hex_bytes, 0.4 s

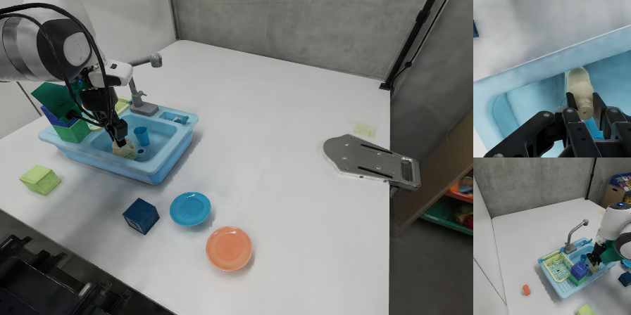R -308 424 472, 0 100 0, -77 0 64, 22. Camera 543, 1 72 70, 100 -2 0

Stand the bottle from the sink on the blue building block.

8028003C27FE7F97FEFEC
